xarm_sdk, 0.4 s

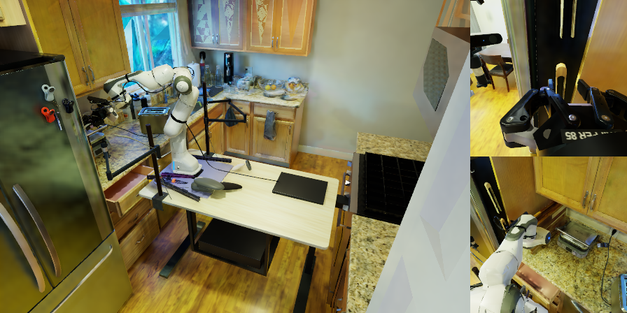R 320 432 430, -3 97 -24, 100 4 4, 44. Camera -1023 1468 1090, 32 -80 -50, -93 -38 0
arm.set_servo_cartesian([319.7, 432.5, 430.4, 171.4, -76.1, 100.4])
arm.set_gripper_position(445)

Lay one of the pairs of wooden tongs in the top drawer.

arm.set_servo_cartesian([313.0, 433.0, 432.3, 180.6, -77.3, 90.5])
arm.set_gripper_position(450)
